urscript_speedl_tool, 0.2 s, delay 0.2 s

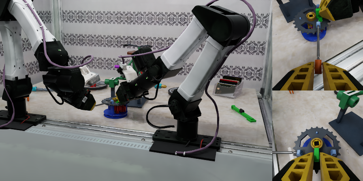R -50 323 1073, -58 56 58, 71 1 70, 8. L -154 328 992, 52 65 56, 70 6 -71, 10. Camera 398, 0 27 96, 100 -1 0

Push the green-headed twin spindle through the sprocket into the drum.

speedl(in_tool([0.000, -0.002, -0.001, 0.01, -0.02, 0.02]), a=5) # right
rq_move(255) # right
speedl(in_tool([0.005, -0.003, 0.007, 0.00, 0.00, 0.00]), a=5) # left
rq_move(255) # left
